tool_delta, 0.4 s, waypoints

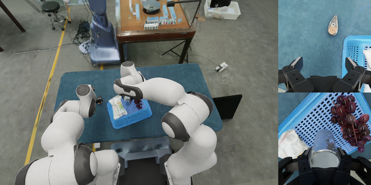R -105 964 477, -8 97 -22, 95 1 -32, 51. L -352 952 427, -15 97 19, 93 7 37, 85. Camera 1146, -1 88 48, 100 2 0

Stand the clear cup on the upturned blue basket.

R501500502500500500467
